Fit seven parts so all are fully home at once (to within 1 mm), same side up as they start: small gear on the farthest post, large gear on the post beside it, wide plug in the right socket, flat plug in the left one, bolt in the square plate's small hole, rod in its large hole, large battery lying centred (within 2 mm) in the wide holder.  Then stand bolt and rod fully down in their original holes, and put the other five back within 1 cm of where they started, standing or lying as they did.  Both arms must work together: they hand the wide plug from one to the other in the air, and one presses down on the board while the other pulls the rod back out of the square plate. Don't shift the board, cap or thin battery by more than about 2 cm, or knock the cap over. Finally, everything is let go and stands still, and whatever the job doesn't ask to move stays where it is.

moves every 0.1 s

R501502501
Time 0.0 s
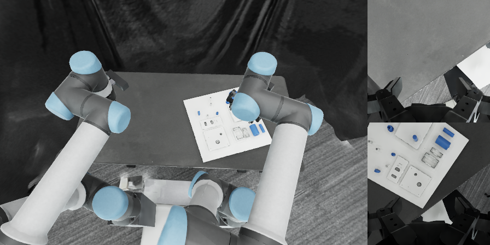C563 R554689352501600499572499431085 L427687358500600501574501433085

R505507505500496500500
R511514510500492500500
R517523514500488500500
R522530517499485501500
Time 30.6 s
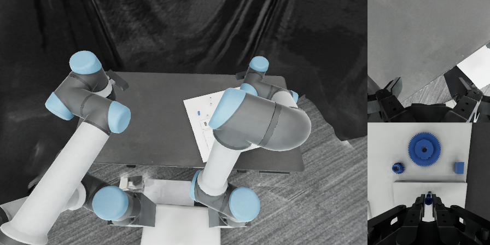C563 R576747403500600499597501525011 L427687358500600501574501433085

R424503428486500500490
R409505402483500498490
R419506399483500497490
R446505423488500497490
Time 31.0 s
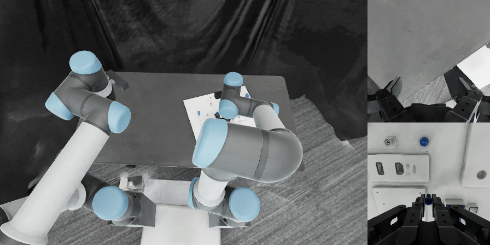C563 R550748374502598482597502525011 L427687358500600501574501433085

R476503462494500499490
R494502489
R500502499
R500502498
R500502498
R500502498
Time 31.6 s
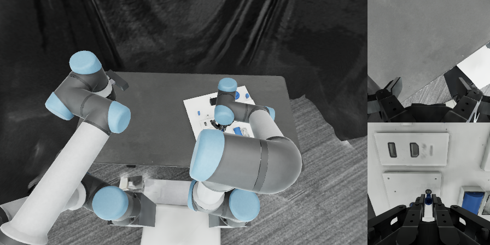C563 R545748364503597477597502524011 L427687358500600501574501433085

R500501499
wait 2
R500502499
R499503499
R499505499
R500505500
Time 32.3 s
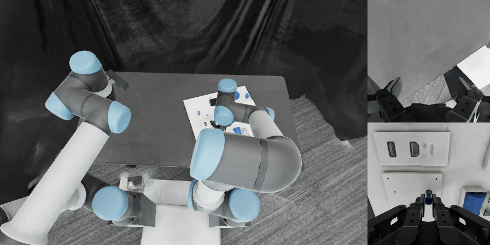C563 R545750364503597477597502524011 L427687358500600501574501433085

R500505500
R500504500
R500503499
R500502500
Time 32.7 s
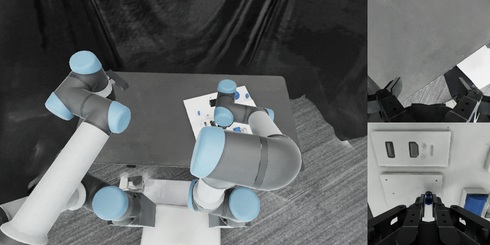C563 R545751364503597477597502524011 L427687358500600501574501433085

R500502501
R500501502
R500501502
hold
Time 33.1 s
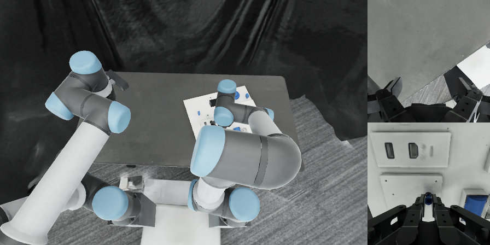C563 R545751364503597477597502524011 L427687358500600501574501433085

R500501501504500500490
R500501500507500501490
R500500499509500501490
R500500498509500501490
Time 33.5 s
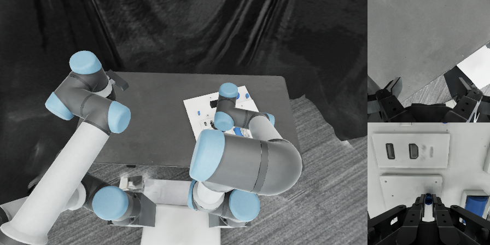C563 R545752364502599484597502525011 L427687358500600501574501433085

R500500498509500501490
R500500499507500501490
R500499499506500501490
R500500499506500501490
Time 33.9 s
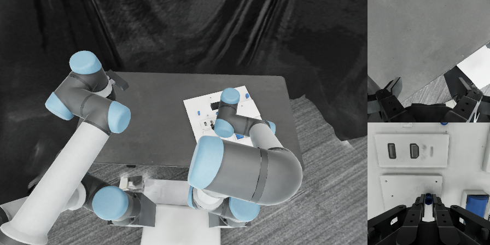C563 R545752363501600492597501525011 L427687358500600501574501433085

R500500499507500501490
R500500499505500500490
R500500500
R500501500
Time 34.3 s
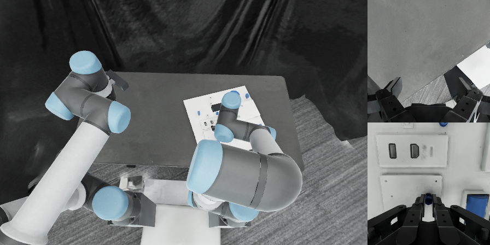C563 R545752363501600498597500525011 L427687358500600501574501433085

R500502500501500500490
hold
hold
R500501500
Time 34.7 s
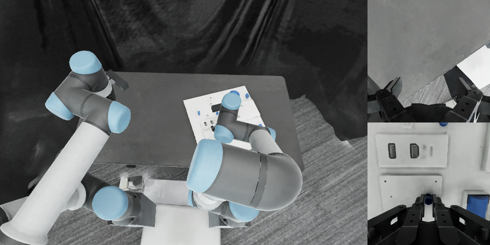C563 R545753363501600499597500525011 L427687358500600501574501433085

hold
hold
hold
hold
hold
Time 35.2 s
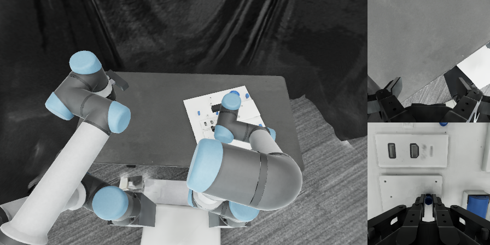C563 R545753363501600499597500525011 L427687358500600501574501433085

R500500500500500500514
R500500500500500500514
R500500500500500500514
R500500500500500500505
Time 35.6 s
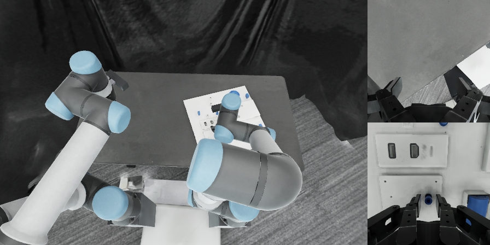C563 R545753363501600499597500525025 L427687358500600501574501433085

R500497500500500500512
R500494500500500500512
R500489500500500500512
R500486501
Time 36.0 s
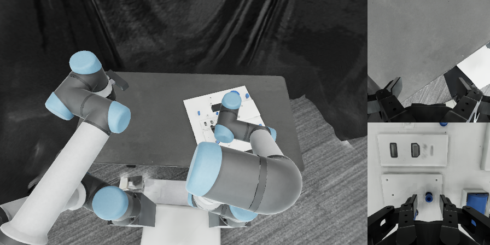C563 R545751362500600499597500525037 L427687358500600501574501433085

R500489501
R500495502
R500499502
R500499501
R500498501
R500498501
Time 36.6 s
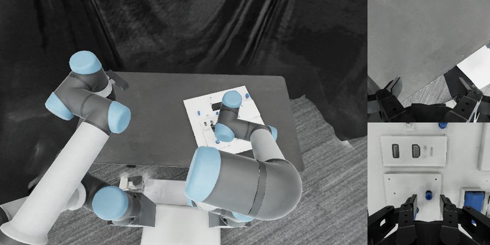C563 R545749363500600499597500525037 L427687358500600501574501433085

hold
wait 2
R503499507
R509496526
R518494551
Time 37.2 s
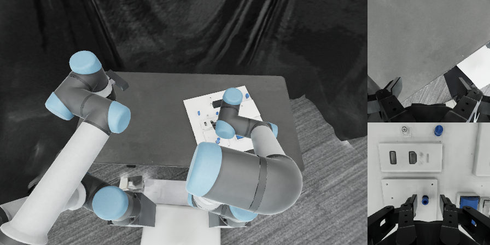C563 R546748368501600499597500525037 L427687358500600501574501433085

R525494574
R529498585
R530504588
R528509581
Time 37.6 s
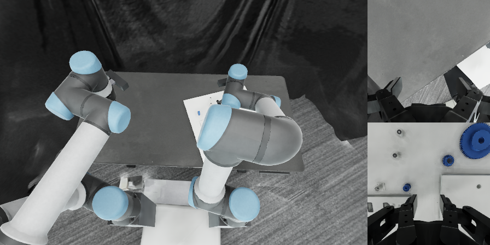C563 R556747399501600500597500525037 L427687358500600501574501433085

R522512566501500501500
R514510542
R506506518
R502503504
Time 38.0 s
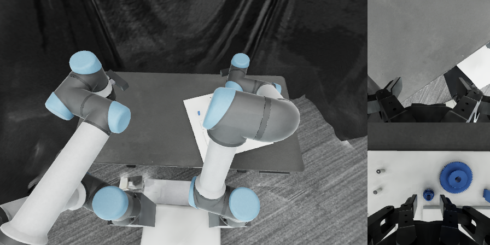C563 R560750413500600501597500525037 L427687358500600501574501433085

hold
hold
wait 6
R500505499
R500509499
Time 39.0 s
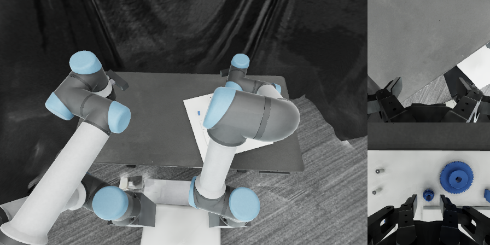C563 R560751413500600500597500525037 L427687358500600501574501433085

R500512499
R500511500
R500508500
R500507499
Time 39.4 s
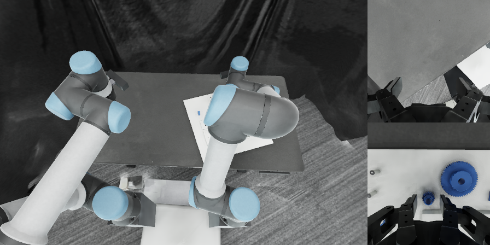C563 R560754413500600500597500525037 L427687358500600501574501433085

R500508499
R500508499
R500505500
R500502499
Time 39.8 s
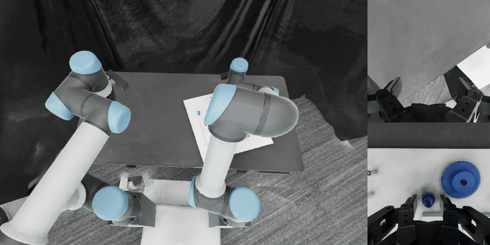C563 R560757413500600500597500525037 L427687358500600501574501433085

hold
hold
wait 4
R500500500500500500463
R500500500500500500463
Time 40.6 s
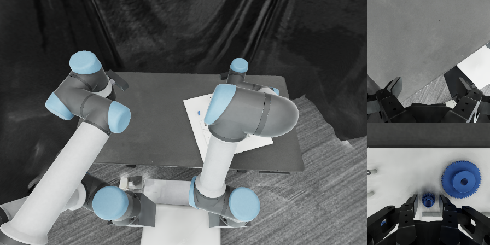C563 R560757413500600500597500525028 L427687358500600501574501433085

R500500500500500500465
R500500500500500500480
R500500500500500500481
R500500500500500500481
R500497500
R500494500
R500488500
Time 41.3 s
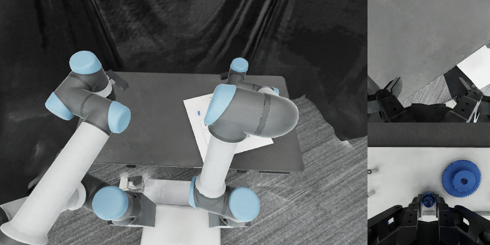C563 R560756413499600500597501525020 L427687358500600501574501433085

R500484501
R500483502
R500485502
R501490502
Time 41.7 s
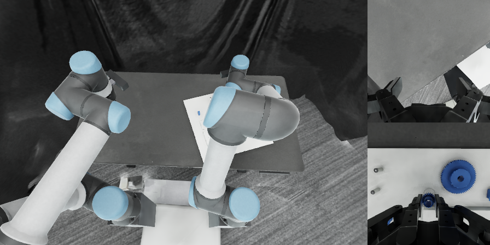C563 R560752413499600500597501525020 L427687358500600501574501433085

R500494502
R500497502
R500497502
R500497502
R500497502
R500498501
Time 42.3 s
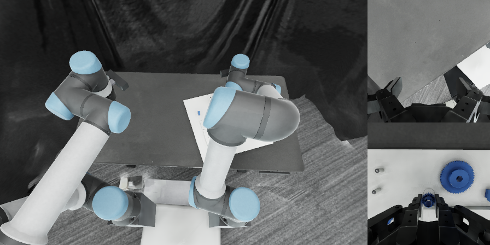C563 R560751413500600500597500525020 L427687358500600501574501433085

hold
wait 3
R476499509
R429498522
R409498525
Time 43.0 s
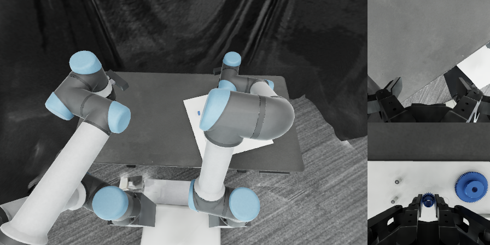C563 R551750416500600501597500525020 L427687358500600501574501433085

R438500515
R481502503
R500503500
R500503499
R500503499
R500503499
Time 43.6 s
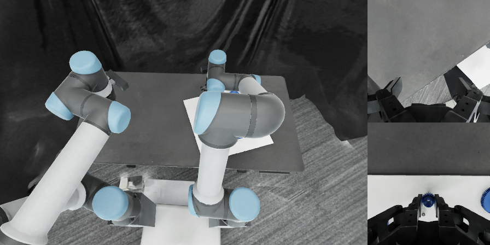C563 R535750419500600501597500525020 L427687358500600501574501433085

hold
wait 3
R500502499
R501504499
R501506499
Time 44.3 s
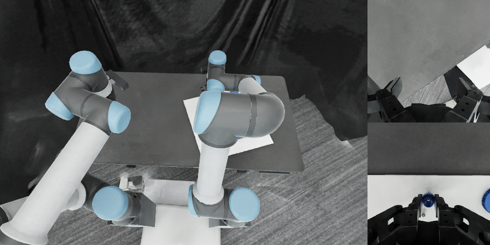C563 R535750419500600500597500525020 L427687358500600501574501433085

R500506500
R500505499
R500504499
R500504499
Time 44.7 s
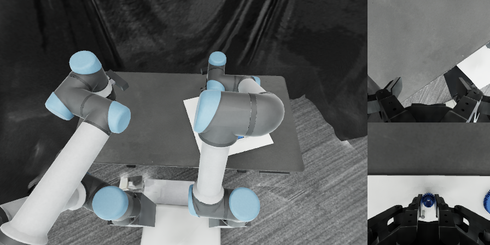C563 R535752419500600500597500525020 L427687358500600501574501433085

R500503500
R500502500
R500502500
hold
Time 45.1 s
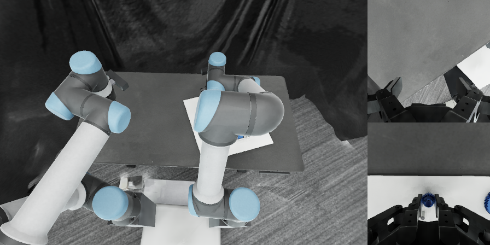C563 R535753419500600500597500525020 L427687358500600501574501433085

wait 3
R500501500
R500502500
R500502500
R500502500
R500503500
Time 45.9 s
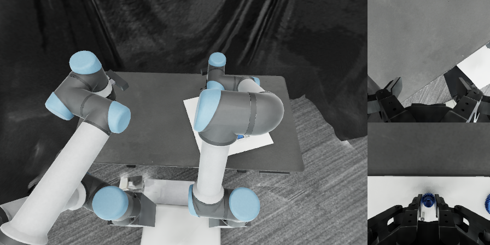C563 R535753419500600500597500525020 L427687358500600501574501433085

R500503500
R500503500
R500503500
R500503500
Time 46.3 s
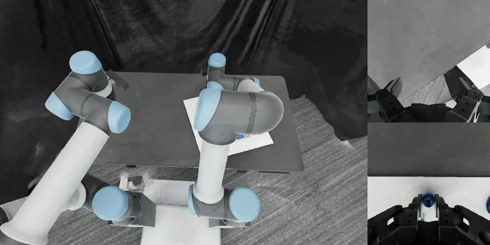C563 R535755419500600500597500525020 L427687358500600501574501433085

R500503500
R500503500
R500503500
R500502500
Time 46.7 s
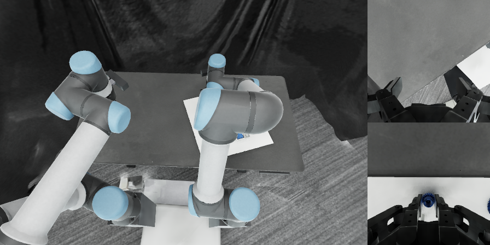C563 R535756419500600500597500525020 L427687358500600501574501433085

R500502500
R500502500
R500503500
R500502500
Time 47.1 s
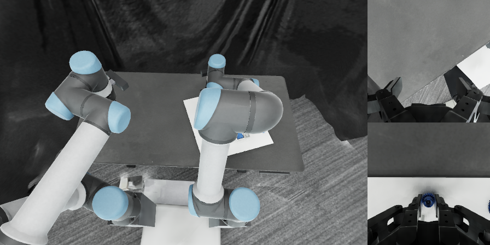C563 R535756419500600500597500525020 L427687358500600501574501433085

hold
R500501500
hold
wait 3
R500500500500500500514
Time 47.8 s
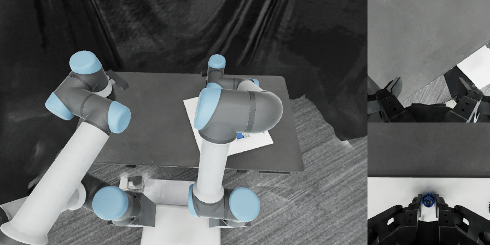C563 R535757419500600500597500525020 L427687358500600501574501433085

R500500500500500500514
R500500500500500500514
R500500500500500500507
R500497500
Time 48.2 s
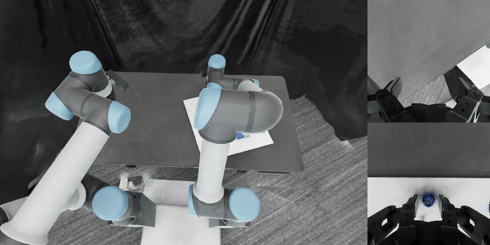C563 R535757419500600500597500525033 L427687358500600501574501433085

R500494500
R500488500500500500514
R500484501500500500514
R500484501500500499513
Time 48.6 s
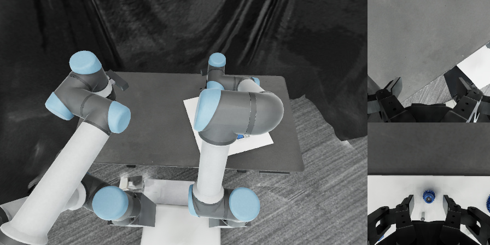C563 R535754419500600499597500525047 L427687358500600501574501433085

R500487502
R500492502
R500494502
R500496501
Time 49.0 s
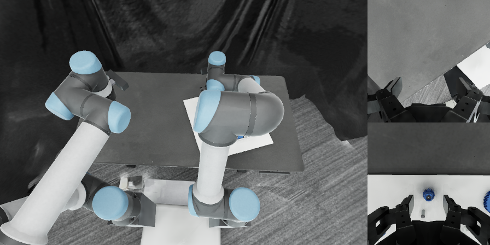C563 R535752419500600499597500525048 L427687358500600501574501433085

R500496501
R500496501
R500496501
R500497501
hold
